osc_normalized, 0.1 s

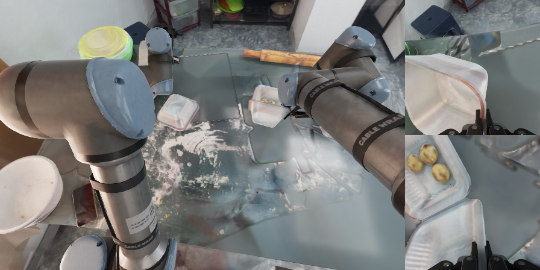R 550 -194 143, -6 27 -96, -61 -77 -18, 10. L 766 318 150, 58 27 -77, 11 -96 -25, 6. Camera 65 -25 781, 49 15 -86, 19 -98 -6

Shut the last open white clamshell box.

[0.023, -0.005, 0.008, 0.012, 0.063, 0.001, 1.00, -0.024, 0.007, 0.012, -0.020, -0.059, 0.000, 0.99]
